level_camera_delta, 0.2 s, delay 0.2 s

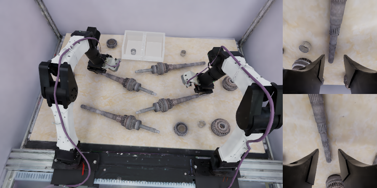R 284 756 420, -39 92 -1, -18 -7 98, 46. L -221 766 553, 23 97 6, -32 13 -94, 46. Camera 840, 0 89 46, 100 0 0

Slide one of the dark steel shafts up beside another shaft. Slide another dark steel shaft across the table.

R502513497496487493499 L502507504497512507501
